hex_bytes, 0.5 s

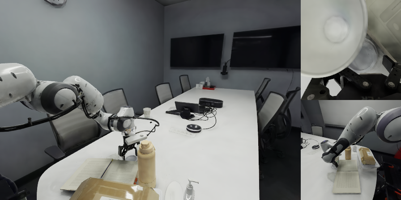R -137 614 816, 4 100 -9, -81 -3 -59, 88. Camera 638, 0 26 97, 100 1 0

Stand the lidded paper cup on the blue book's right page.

7F98028057FF809802000
